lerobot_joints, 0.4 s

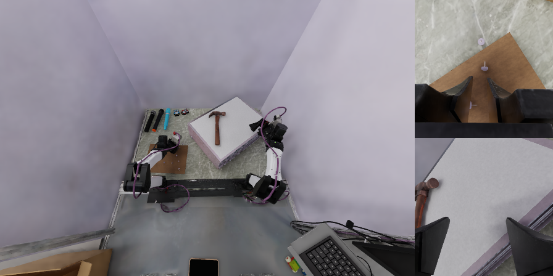R joints -24 62 51 -12 -31 21, 341 -351 252, 93 15 -33, -4 -85 -52, 87. L joints -5 74 28 -2 22 25, 293 230 40, 59 -43 -68, -61 -79 -3, 22. Camera -170 18 977, 51 -3 -86, -2 -100 3
{"right_j1.pos": -24.4, "right_j2.pos": 62.2, "right_j3.pos": 51.3, "right_j4.pos": -12.2, "right_j5.pos": -31.2, "right_j6.pos": 20.9, "right_grip.pos": 100, "left_j1.pos": -4.6, "left_j2.pos": 73.9, "left_j3.pos": 28.3, "left_j4.pos": -2.4, "left_j5.pos": 21.7, "left_j6.pos": 25.1, "left_grip.pos": 25}

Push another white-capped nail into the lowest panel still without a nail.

{"right_j1.pos": -24.4, "right_j2.pos": 62.2, "right_j3.pos": 51.3, "right_j4.pos": -12.2, "right_j5.pos": -31.2, "right_j6.pos": 20.9, "right_grip.pos": 100, "left_j1.pos": -5.6, "left_j2.pos": 75.0, "left_j3.pos": 28.0, "left_j4.pos": -1.4, "left_j5.pos": 22.1, "left_j6.pos": 24.6, "left_grip.pos": 24}
